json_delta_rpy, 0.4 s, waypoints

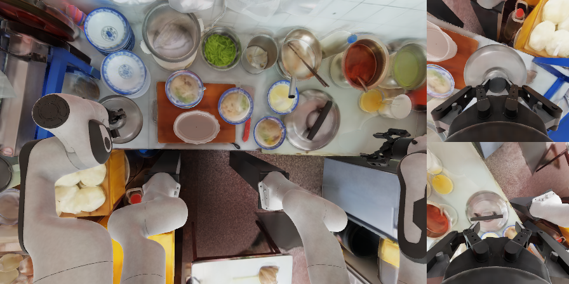R 255 -508 350, -1 0 -100, -82 57 1, 85. L 331 457 221, -2 1 -100, -33 94 2, 38. Camera 318 185 969, -9 -14 -99, 2 -99 14

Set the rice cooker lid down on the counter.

{"right": {"position": {"x": -0.1, "y": -0.2, "z": 0.0}, "rotation": {"roll": -0.1, "pitch": 0.0, "yaw": 0.0}}, "left": {"position": {"x": -31.3, "y": 7.6, "z": -109.0}, "rotation": {"roll": -0.6, "pitch": -1.2, "yaw": 0.4}, "grip": 0.00}}
